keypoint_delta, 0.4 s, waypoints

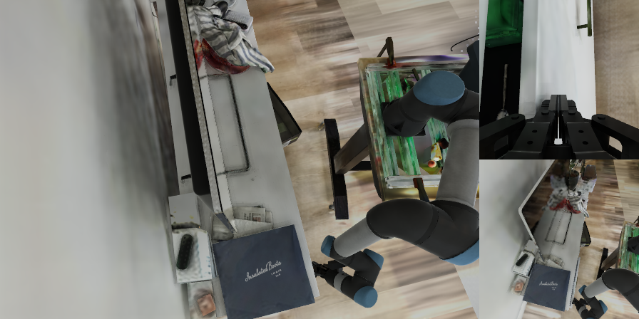R 345 1372 -38, -41 84 35, 91 38 16, 1. Camera 1615, 1 95 32, 100 -1 0

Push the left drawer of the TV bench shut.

R481501498504501501496497499
